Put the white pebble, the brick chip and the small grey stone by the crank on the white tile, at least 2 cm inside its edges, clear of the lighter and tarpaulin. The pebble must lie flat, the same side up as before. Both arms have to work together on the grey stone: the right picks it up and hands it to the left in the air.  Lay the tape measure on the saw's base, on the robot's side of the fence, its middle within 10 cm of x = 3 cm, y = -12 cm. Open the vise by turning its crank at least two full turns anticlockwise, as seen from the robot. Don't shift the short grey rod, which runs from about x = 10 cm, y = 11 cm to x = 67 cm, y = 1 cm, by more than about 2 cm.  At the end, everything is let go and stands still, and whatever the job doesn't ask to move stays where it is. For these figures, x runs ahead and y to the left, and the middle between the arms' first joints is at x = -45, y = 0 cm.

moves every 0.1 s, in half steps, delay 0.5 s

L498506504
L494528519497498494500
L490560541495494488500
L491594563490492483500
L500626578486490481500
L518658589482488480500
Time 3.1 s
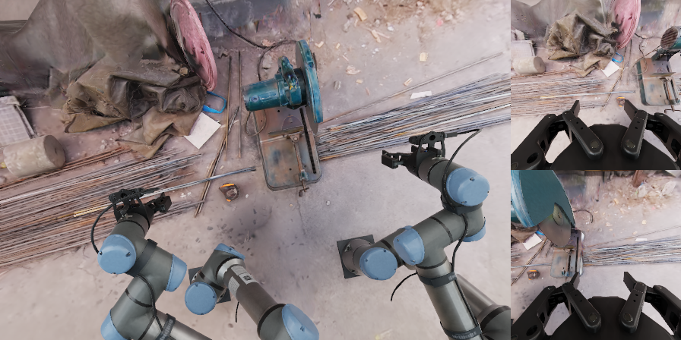C581 R610732304493587548599499517088 L415732267489588547598502520088

L540686592478486478500
L568710587476484480500
L592724573474484483500
L616732550472482487500
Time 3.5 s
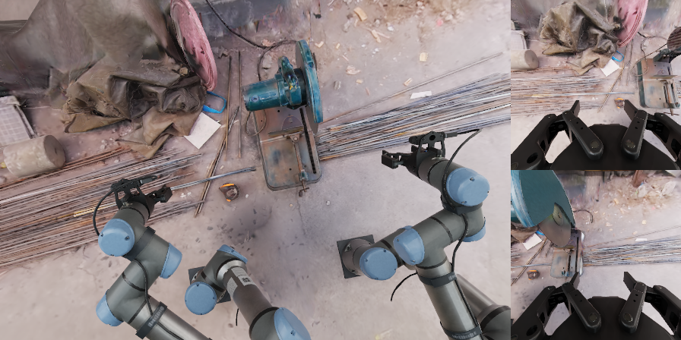C581 R610732304493587548599499517088 L414747277495591542597494525088

L631730522473484491500
L640724493474484497500
L637706467474484501500
L627682450476484505500
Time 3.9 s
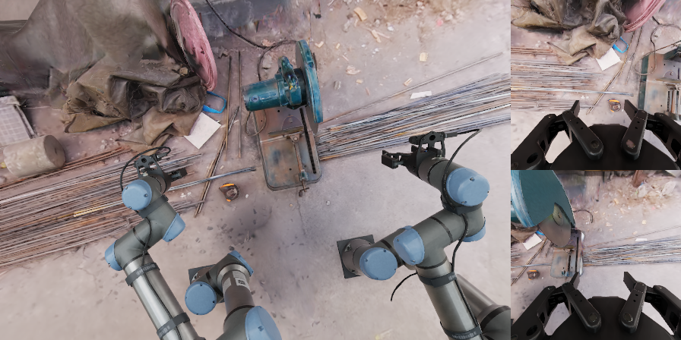C581 R610732304493587548599499517088 L425784293503596528593487535088

L608652440480488504500
L588622438487490505500
L562588445490494505500
L538554464494496505500
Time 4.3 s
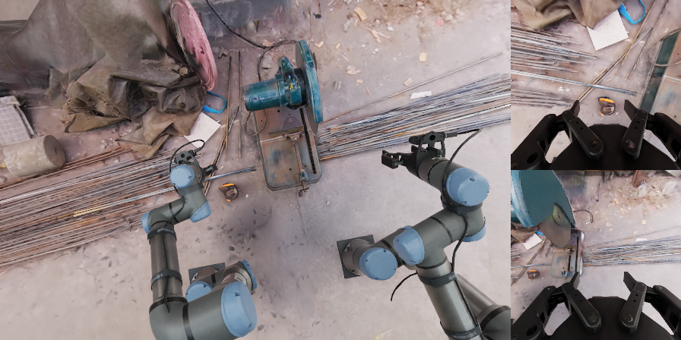C581 R610732304493587548599499517088 L449825293504599511588491547088

L516522484
L504506496
hold
hold
